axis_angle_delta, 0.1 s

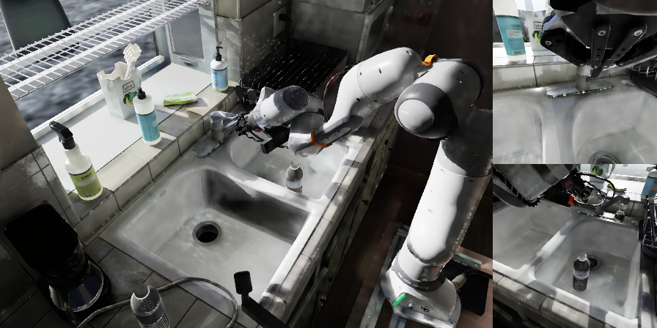R 660 -127 129, 66 -22 -72, -30 -95 1, 0. Camera 109 718 907, 39 -62 -68, -85 -53 -2

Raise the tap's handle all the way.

position: 1.7 0.0 0.9; rotation: 0.26 -0.86 0.43 1.3; gripper: 0.1
